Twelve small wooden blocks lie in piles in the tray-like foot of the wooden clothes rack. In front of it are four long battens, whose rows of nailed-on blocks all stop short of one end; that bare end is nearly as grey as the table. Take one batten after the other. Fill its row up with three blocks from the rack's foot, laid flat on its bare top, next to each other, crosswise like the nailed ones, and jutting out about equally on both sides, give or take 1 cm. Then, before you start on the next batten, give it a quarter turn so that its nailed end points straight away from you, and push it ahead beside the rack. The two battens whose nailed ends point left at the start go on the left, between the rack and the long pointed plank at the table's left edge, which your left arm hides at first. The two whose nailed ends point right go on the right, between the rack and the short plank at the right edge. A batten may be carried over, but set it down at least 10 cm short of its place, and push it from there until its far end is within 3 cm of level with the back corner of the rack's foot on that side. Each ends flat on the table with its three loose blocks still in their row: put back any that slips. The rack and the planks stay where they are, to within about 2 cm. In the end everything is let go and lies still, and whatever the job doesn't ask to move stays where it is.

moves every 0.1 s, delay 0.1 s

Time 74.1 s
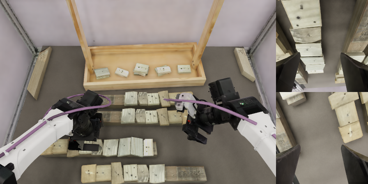C559 R548680323446582520537502593080 L460695316498600509503491600082

R531486513504520505500 L494505489494498503500
R525488511504517504500 L496502492496499502500
R530485515505519504500 L497501494
R531485517506519504500 L499500497
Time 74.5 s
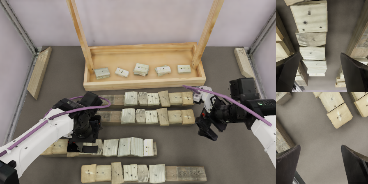C559 R557678325448580529552503585080 L459697314496600505501495600082

R526486516506516504500
R531484518508519503500
R530482520509519503500
R526482519509517503500
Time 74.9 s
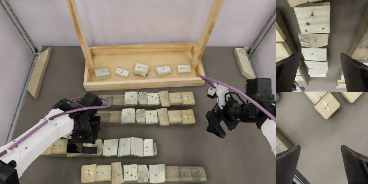C559 R567677328451578538566505575080 L459697313495600504501496600082

R528483520509517502500
R524484519509515501500
R523483519509514501500
R521483519509513501500
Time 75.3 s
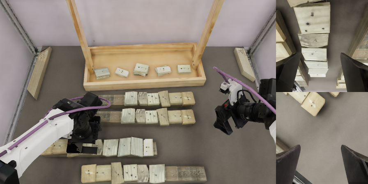C559 R575676331456577547577505564080 L459697313495600504501496600082

R517483517509510500500
R514483517508508500500
R512484516508507499500
R512483516508507499500
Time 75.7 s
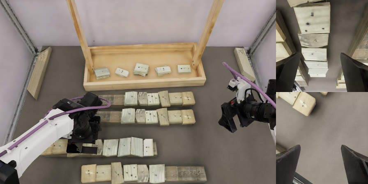C559 R579675332459576551582506558080 L459697313495600504501496600082

R513483517509507499500
R514483518509508499500
R513483518509507499500
R510483516508505498500
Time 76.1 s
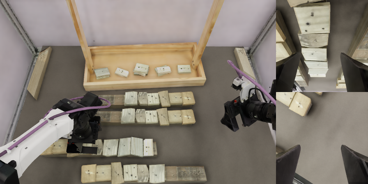C559 R582675333461575553584506553080 L459697313495600504501496600082

R507484515508504498500
R506485514507503498500
R506485514507503498500
R506485514508503498500
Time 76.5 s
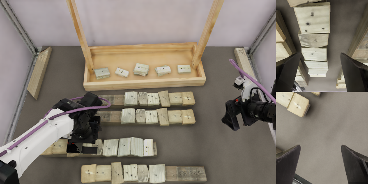C559 R582675333462575554585506552080 L459697313495600504501496600082

R506484514508503498500
R505486513507502498500
R504488509505502498500
R503493505503501498500
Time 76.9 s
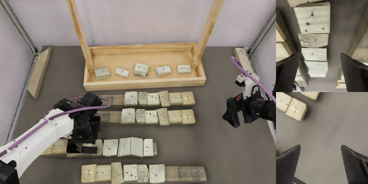C559 R583671336463572559586502551080 L459697313495600504501496600082

R502498501
hold
R501500498
R501500498
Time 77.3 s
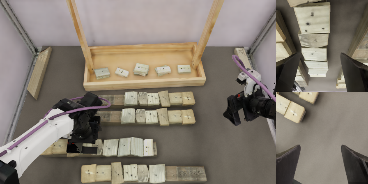C559 R583671337464572560586501551080 L459697313495600504501496600082

hold
hold
R499501499
R499502499
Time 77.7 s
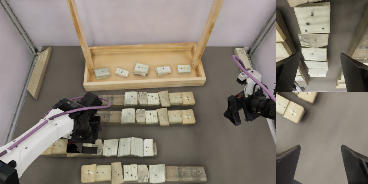C559 R584671337465572560586500550080 L459697313495600504501496600082

R499501499
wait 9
L499503496
L499506492
L498514487
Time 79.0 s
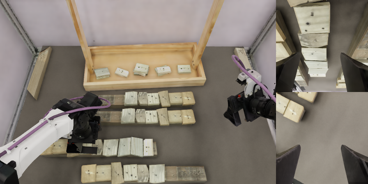C559 R584671337465572560586501550080 L459697313495600505501496600082

L497521485
L499521487
L501519493499499500500
L502516499
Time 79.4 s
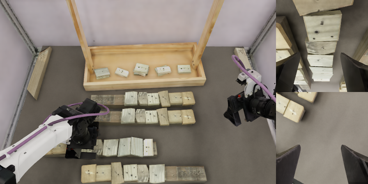C559 R584671337465572560586501550080 L457702309495600504502496600082

L502516500
L501517499
L501516498
L500517497498498501500
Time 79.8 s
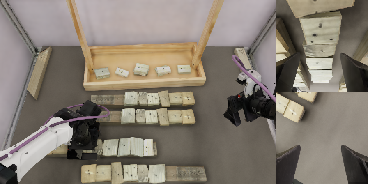C559 R584671337465572560586501550080 L458704310496600506501494600082

L500518496497498502500
L499519496497499502500
L499516496497499502500
L499513496497499501500
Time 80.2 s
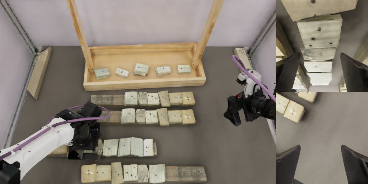C559 R584671337465572560586501550080 L458706311496600506501494600082

L499510495497499501500
L499510495497499502500
L498510494496499502500
L498510494496499502500
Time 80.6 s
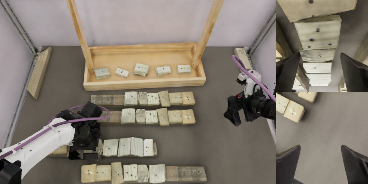C559 R584671337465572560586501550080 L458707311497600507501494600082

L498509494497499502500
L499505496
L500501498
hold
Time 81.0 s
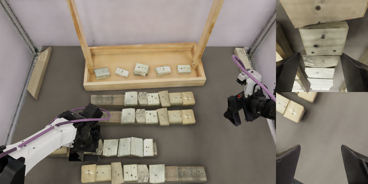C559 R584671337465572560586501550080 L458709309495600503500497600082

hold
hold
hold
L500499500500501500460
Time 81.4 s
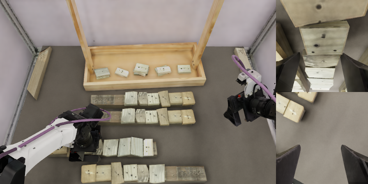C559 R584671337465572560586501550080 L458709309495600503499497600082

L500499501500501500460
L500499501500501500460
L500499499500501500460
L500499500500501500460
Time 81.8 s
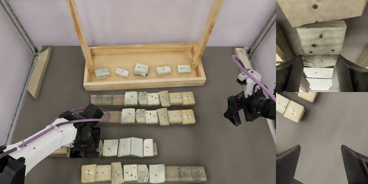C559 R584671337465572560586501550080 L458709310495600504499496600060

L500499500500501500460
L501496501501501499490
L502493502503500498490
L501487502503501498490
L501482502503501498490
L501469501502501498490
L501457502503501498490
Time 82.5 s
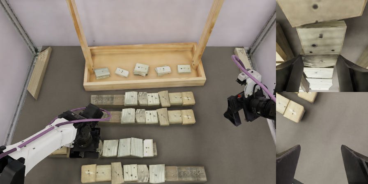C559 R584671337465572560586501550080 L457708309494600503500497600060

L503445505503501498490
L504440508503502498490
L504438506502502498490
L501439502501503499490
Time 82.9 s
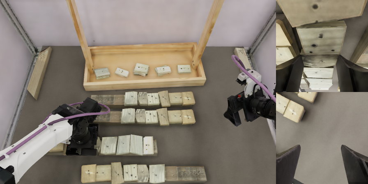C559 R584671337465572560586501550080 L458695311494600503500497600060

L495447505501510499490
L491453511501516499490
L486466518501522499490
L483476523501525499490
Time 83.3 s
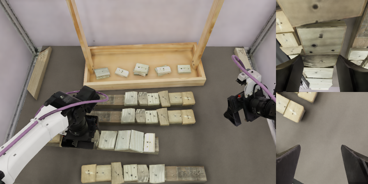C559 R584671337465572560586501550080 L457683313495600504511497599060

L480486526501527499490
L479488526501530499490
L476486527502531498490
L474485529503531498490
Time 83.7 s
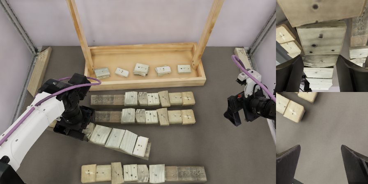C559 R584671337465572560586501550080 L451683320495600502534500594060

L471486529504531497490
L470487528504531497490
L468488528504532497490
L467488530504532497490
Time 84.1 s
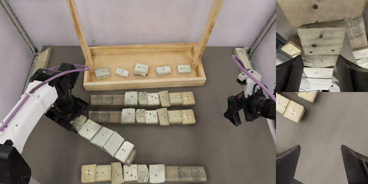C559 R584671337465572560586501550080 L441683327496600501557501582060

L464489531505532497490
L461489531505531497490
L459490530505531497490
L458490530505531497490
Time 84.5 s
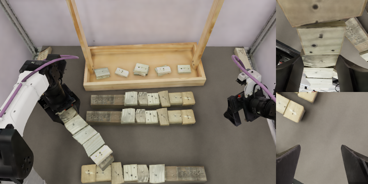C559 R584671337465572560586501550080 L430683336498600501576501564060

L470489523505524497490
L470490521505524498490
L468490521505524498490
L472489519505520497490
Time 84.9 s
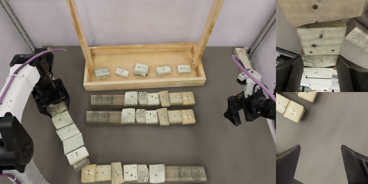C559 R584671337465572560586501550080 L421684342500600501589500546060

L465491521505520498490
L462493520504521498490
L467491519504520499490
L464493520504521499490
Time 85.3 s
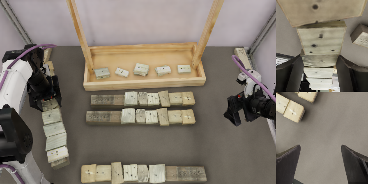C559 R584671337465572560586501550080 L411686348501600502596498530060

L462494518504522499490
L466492516504520499490
L468498515504517499490
L473501511504514499490
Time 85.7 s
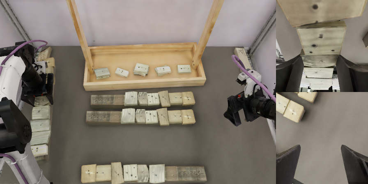C559 R584671337465572560586501550080 L401689352502600501599498513060

L479501510504512499490
L484503511505509499490
L488502511506506500490
L490501511507503500490
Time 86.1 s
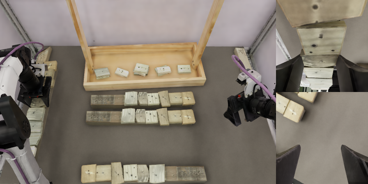C559 R584671337465572560586501550080 L398693352504600498600496504060

L492501509506502500490
L493501505505501500490
L493501503504500500490
L493502502503500499490
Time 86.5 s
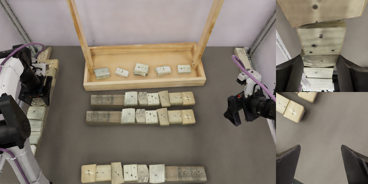C559 R584671337465572560586501550080 L397695355503600501600497501060

L493502503503500499490
L492501504504500500490
L493500503504500500490
L493497502503500500490
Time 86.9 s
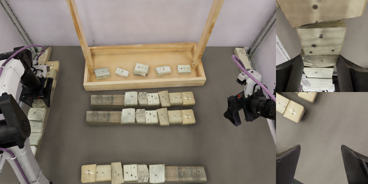C559 R584671337465572560586501550080 L397698355504600501600496500060

L493494503503499500490
L493492503504499500490
L493492503504499500490
L493492503504499500490
L494492503504499500490
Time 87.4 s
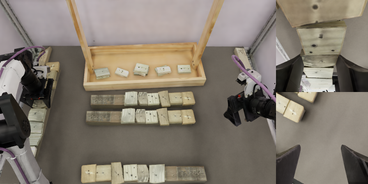C559 R584671337465572560586501550080 L396699354504600501600496500060

L496492502503500500490
L499492503
L501492503
L502492503
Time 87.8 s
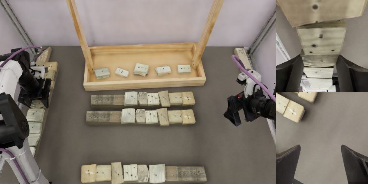C559 R584671337465572560586501550080 L395699354504600501600496501060

L501492503
L502498503
L503503503501499500490
L503511503
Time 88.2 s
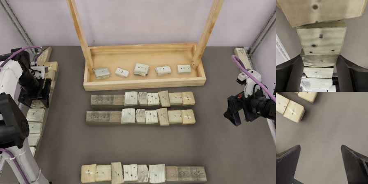C559 R584671337465572560586501550080 L395699355505600502600495500060

L503517503
L503519501
L503521498
L502520498
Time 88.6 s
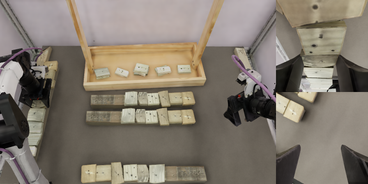C559 R584671337465572560586501550080 L395701356504600504600496500060

L502520498
L503520498
L503519498
L503519497
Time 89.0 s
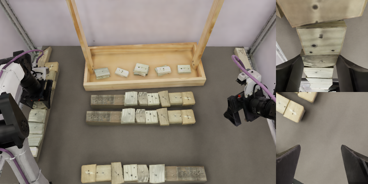C559 R584671337465572560586501550080 L395704356504600505600496500060

L503520497
L503521496
L503519496497499499490
L503517495497499499490
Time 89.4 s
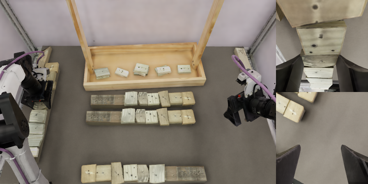C559 R584671337465572560586501550080 L395705356504600505600496500060

L503515496497499499490
L503515496497499499490
L504515495496499499490
L504515495496499499490
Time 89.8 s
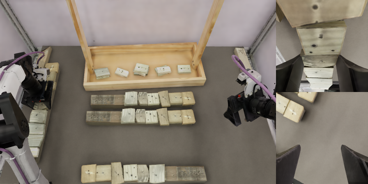C559 R584671337465572560586501550080 L395706356504600506600496500060

L503514495496499499490
L503512496497499499490
L502510497
L502506498
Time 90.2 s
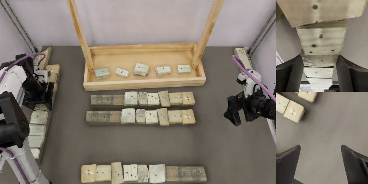C559 R584671337465572560586501550080 L395708355504600504600496501060

L501502500
hold
hold
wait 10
L501501500499499500517
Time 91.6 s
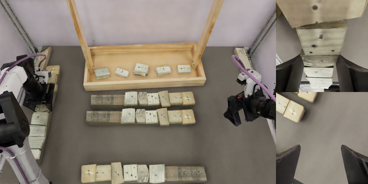C559 R584671337465572560586501550080 L395709355504600503600496501060

L501501500500499500517
L501501500500499500516
hold
hold
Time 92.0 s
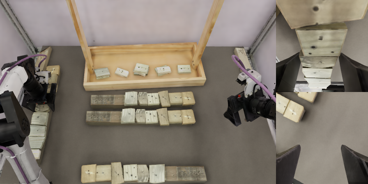C559 R584671337465572560586501550080 L395709355504600502600496504076

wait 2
L498488502503502501500
L498478504506502502500
L498469504506502502500
L498461503506502502500
L498445499507502502500
L499433494507502502500
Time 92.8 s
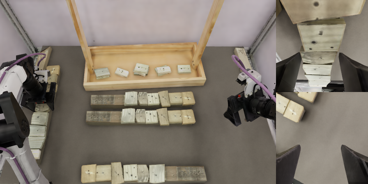C559 R584671337465572560586501550080 L395705355504600504600496503076

L499438480509501502460
L499448467510501501460
L499466456511501501460
L497482453511500501478
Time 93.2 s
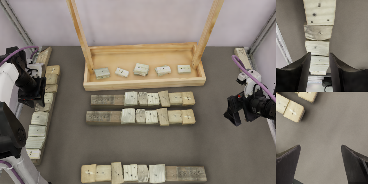C559 R584671337465572560586501550080 L397691350503599511600497502036

L493493457513499502483
L491497461515499502492
L492497478514500502500
L492495480515501503500
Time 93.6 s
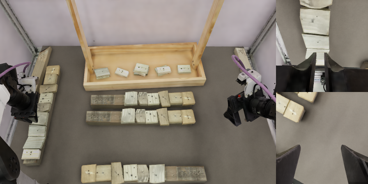C559 R584671337465572560586501550080 L398689332503599517600496504016

L492496479515501503500
L493500479512501502500
L493497474513500503500
L492496474514501503500
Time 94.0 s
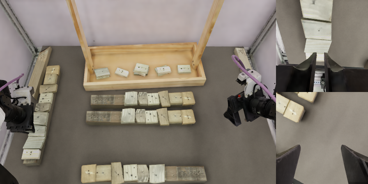C559 R584671337465572560586501550080 L397689323503597526600496504016

L494500477511501503500
L494499473512501503500
L495499473513502503500
L496502475511502502500
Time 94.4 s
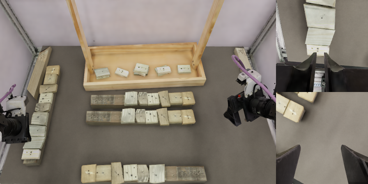C559 R584671337465572560586501550080 L396689312501593536600497505016

L496501472511502503500
L497502471511503503500
L498506471509503502500
L499513470508503501500
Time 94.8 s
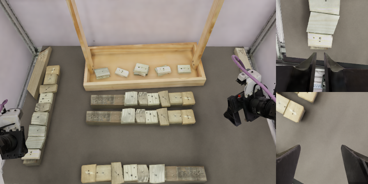C559 R584671337465572560586501550080 L395689301497590545600499509016

L502521473506505498500
L503527474504504496500
L504532481503504497500
L504532490504506499500
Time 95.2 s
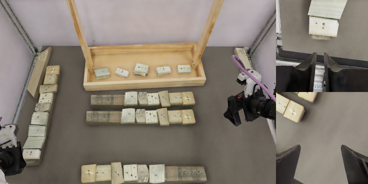C559 R584671337465572560586501550080 L394694293498588547599497510016

L503526496505506500500
L497522501505504502500
L493518506506503504500
L494519507505502504500
